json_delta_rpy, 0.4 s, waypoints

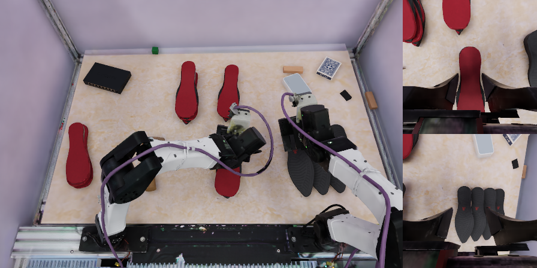R 296 -268 111, 72 -4 -69, 13 -97 20, 88. L 280 -52 62, 71 -10 -69, -17 -98 -4, 62. Camera -165 15 956, 49 3 -87, 1 -100 -3

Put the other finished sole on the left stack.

{"right": {"position": {"x": 0.4, "y": -0.2, "z": 0.3}, "rotation": {"roll": -0.2, "pitch": -0.3, "yaw": -0.1}}, "left": {"position": {"x": 69.8, "y": 30.5, "z": 80.0}, "rotation": {"roll": -2.0, "pitch": -2.1, "yaw": 0.4}, "grip": 0.34}}
